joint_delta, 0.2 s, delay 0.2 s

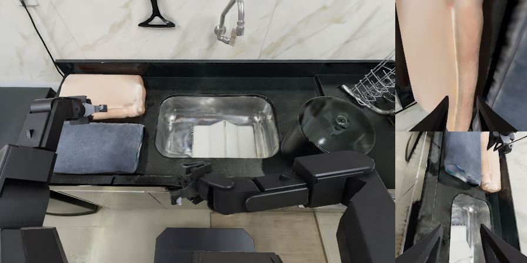R joints -54 23 96 -121 -8 -5 55, 307 88 335, 49 67 -56, 73 4 69, 50. L joints 48 -44 -32 57 -34 -61 -4, 570 480 270, 53 5 -85, -84 -9 -53, 36. Camera 132 35 931, 47 2 -88, 2 -100 -1

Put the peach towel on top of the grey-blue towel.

R500500500500500500500501 L501508490481491517511501
